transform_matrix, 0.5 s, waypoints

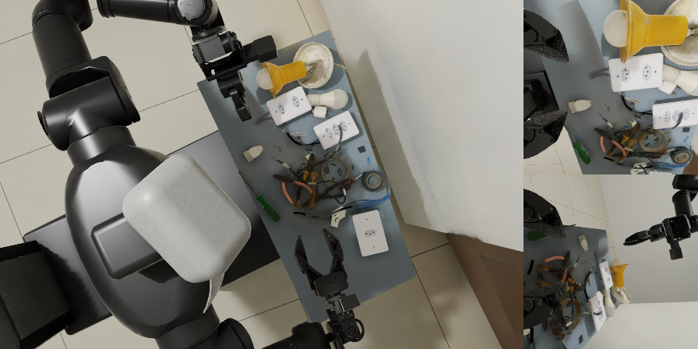R 272 -174 143, 13 95 -30, 97 -19 -16, 64. L 260 209 139, 6 -41 -91, -16 -91 39, 68. Camera 217 -17 1257, 0 4 -100, 90 -44 -1
right matrix: 0.202 0.970 0.133 0.272 0.269 -0.185 0.945 -0.174 0.942 -0.156 -0.298 0.143; gripper: 0.064
left matrix: 0.986 -0.156 0.063 0.260 -0.118 -0.906 -0.406 0.209 0.121 0.393 -0.912 0.139; gripper: 0.068

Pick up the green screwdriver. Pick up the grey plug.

right matrix: 0.054 0.995 -0.084 0.232 0.248 0.068 0.966 -0.117 0.967 -0.073 -0.243 0.099; gripper: 0.054
left matrix: 1.000 0.009 0.014 0.225 0.011 -0.995 -0.099 0.133 0.013 0.099 -0.995 0.089; gripper: 0.060
